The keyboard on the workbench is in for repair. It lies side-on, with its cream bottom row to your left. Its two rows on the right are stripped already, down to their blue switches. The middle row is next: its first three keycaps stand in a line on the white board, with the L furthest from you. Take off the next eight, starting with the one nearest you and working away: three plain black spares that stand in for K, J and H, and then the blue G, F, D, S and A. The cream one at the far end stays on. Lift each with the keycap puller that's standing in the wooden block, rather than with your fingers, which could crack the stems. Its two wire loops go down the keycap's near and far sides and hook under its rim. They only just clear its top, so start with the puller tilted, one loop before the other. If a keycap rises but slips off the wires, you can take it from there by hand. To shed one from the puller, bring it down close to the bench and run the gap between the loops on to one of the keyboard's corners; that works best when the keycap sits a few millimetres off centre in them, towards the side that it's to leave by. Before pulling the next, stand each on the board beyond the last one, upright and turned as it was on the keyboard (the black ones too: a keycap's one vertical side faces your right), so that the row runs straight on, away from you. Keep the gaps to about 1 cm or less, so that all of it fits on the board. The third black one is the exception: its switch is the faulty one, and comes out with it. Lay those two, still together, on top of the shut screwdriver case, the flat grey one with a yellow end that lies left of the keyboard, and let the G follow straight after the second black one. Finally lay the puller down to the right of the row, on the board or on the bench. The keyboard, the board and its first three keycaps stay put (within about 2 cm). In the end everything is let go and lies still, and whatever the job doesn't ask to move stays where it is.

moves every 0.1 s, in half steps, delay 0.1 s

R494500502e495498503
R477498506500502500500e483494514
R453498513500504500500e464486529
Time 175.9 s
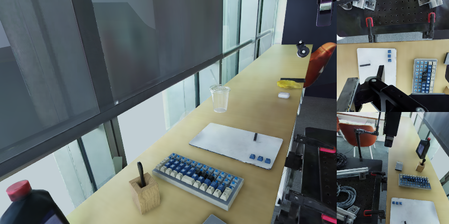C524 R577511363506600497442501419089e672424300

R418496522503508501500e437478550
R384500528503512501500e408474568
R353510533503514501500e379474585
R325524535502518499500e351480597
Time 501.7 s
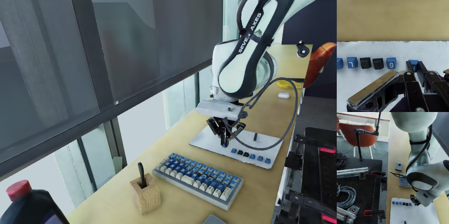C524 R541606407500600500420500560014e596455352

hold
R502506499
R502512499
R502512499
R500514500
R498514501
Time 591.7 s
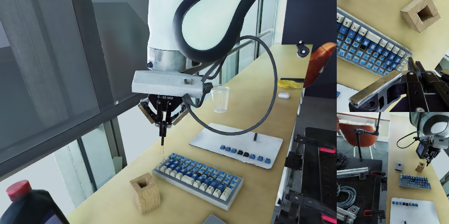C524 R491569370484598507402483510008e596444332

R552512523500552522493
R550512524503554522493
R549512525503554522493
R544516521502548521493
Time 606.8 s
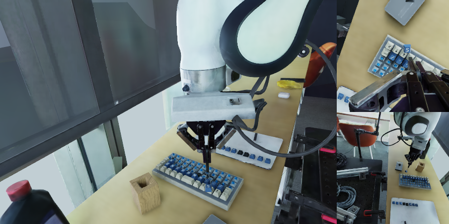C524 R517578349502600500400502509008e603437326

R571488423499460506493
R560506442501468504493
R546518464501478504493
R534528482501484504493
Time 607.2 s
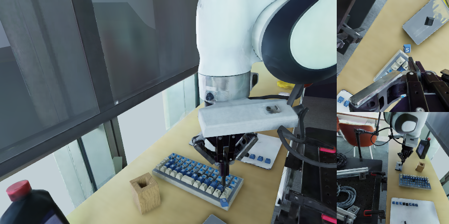C524 R524579339502600500400502493008e606434323

R525526490501488504493
R517526496501490504493
R512526497498492504493
R509524496498494504493
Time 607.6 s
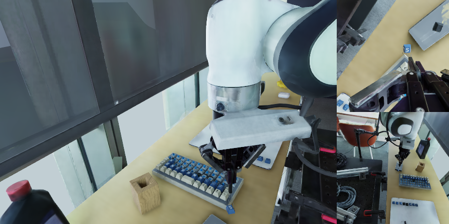C524 R526583337502600500401502489008e605435323

R508524497498494504493
R506522498498496504493
R506522498498496504493
R506518498498496504493
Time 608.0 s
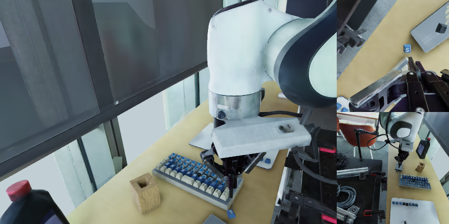C524 R527586337502600500401502489008e604436323

R504512499498496504493
R504506499498496504493
R503500501498496504493
R503498501499496506493
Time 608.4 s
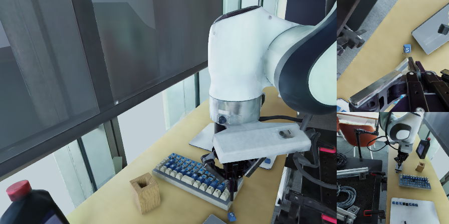C524 R527588337502600500401502489008e603437324

R503498501499496506493
R504500499
R509500499
R509498499
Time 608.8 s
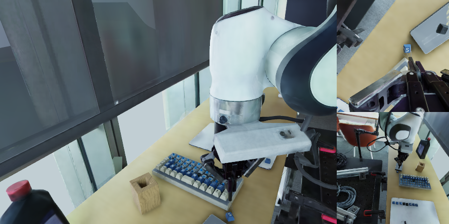C524 R527588337500600500401500487008e603437324

R505496497
R502494496
R501494497
R502494499
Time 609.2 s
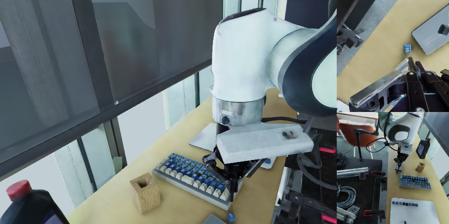C524 R527588337500600500401500487008e603437324

R502494499
R503496501
hold
hold
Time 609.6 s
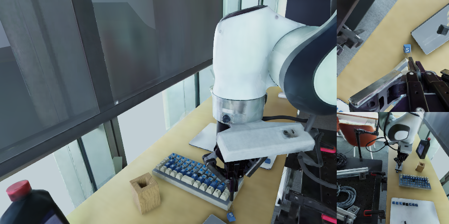C524 R527588337499600500401499487008e603436324

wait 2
R499502506
R498506511
R497506514
R497508517
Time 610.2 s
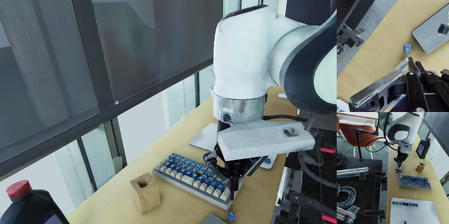C524 R528587338499600500401499487008e603436324

R494508516
R493508512
R493508507
R492508503
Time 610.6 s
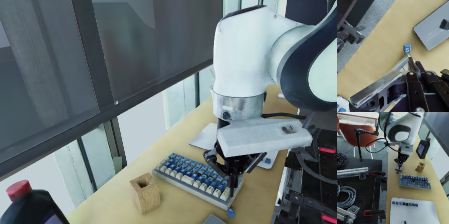C524 R528587340499600500401499487008e603436325

R492508503
R492508503
R492508503
R492508503
R494506502
R496504501
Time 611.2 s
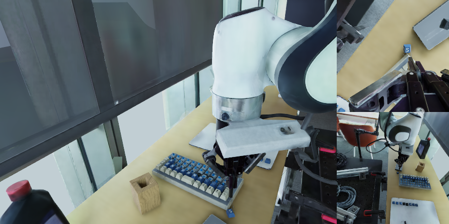C524 R527588340499600500401499487008e603437325

hold
hold
hold
hold
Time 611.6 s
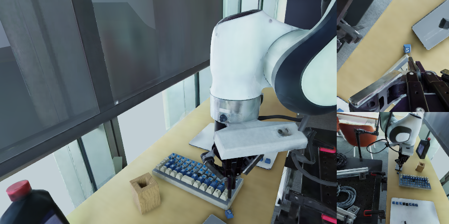C524 R527589340499600500401499487008e602437325

hold
R501498504
R498500511
R499500516
R499500520
R500502517
R501502512
R500502507
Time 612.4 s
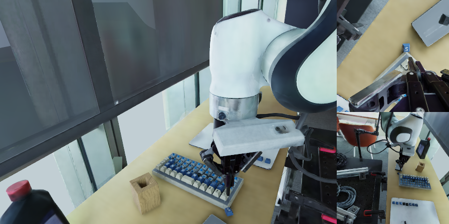C524 R527589342499600500401499487008e602437326

R499502506
R499502506
R499502506
R499500506
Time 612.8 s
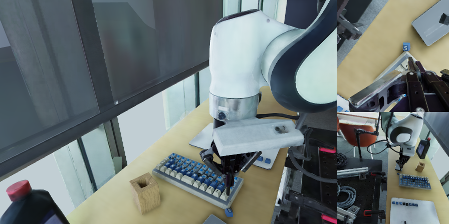C524 R527589342499600500401499487008e602437326

R501500504
hold
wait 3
R501484502
R501468502
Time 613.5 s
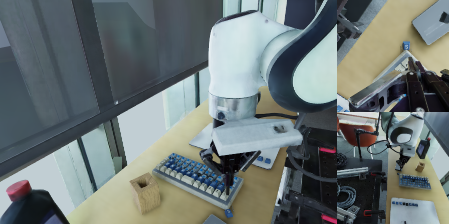C524 R526589343500600500401499487008e602437326

R498444501
R498422501500498500493
R475416505500490500493
R452420508500482500493
